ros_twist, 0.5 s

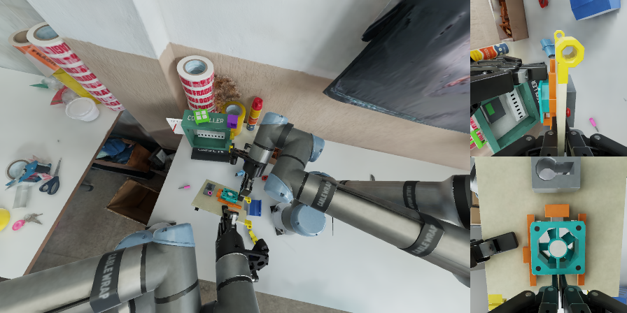R 117 -64 211, -65 40 -65, 60 -25 -76, 5. L 81 1 245, 72 1 -69, -64 41 -66, 8. Camera 69 6 762, 37 -13 -92, -15 -99 7

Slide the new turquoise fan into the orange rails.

right_twist: {linear: {x: 0.005, y: 0.002, z: 0.001}, angular: {x: 0.00, y: 0.00, z: 0.00}}
right_gripper: {position: 0.006}
left_twist: {linear: {x: 0.000, y: 0.000, z: 0.000}, angular: {x: 0.00, y: 0.00, z: 0.00}}
left_gripper: {position: 0.000}
